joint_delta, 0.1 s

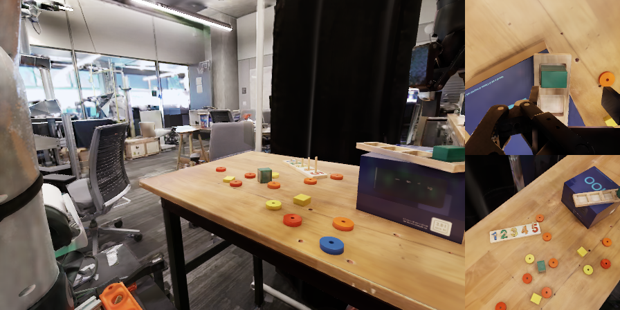R joints 4 10 -31 -104 6 112 -87, 550 -251 209, -1 -1 -100, -85 53 0, 65. Camera 62 -304 232, 63 75 -21, 76 -65 -3

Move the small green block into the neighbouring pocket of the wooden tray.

R498512501505506505497501
